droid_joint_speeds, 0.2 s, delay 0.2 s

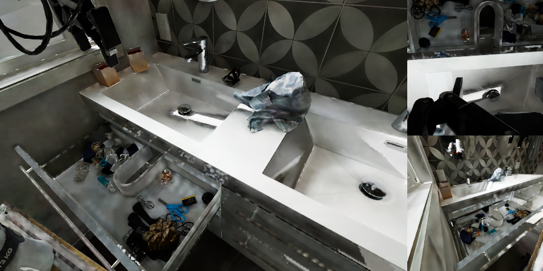R joints -7 -34 -13 -132 2 103 -7, 372 -117 288, 10 13 -99, 17 98 14, 84. Camera 119 -495 446, 61 36 -70, 45 -89 -6

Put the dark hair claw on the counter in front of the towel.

[-0.01, 0.32, 0.00, -0.06, 0.09, 0.75, 0.31, 0.14]
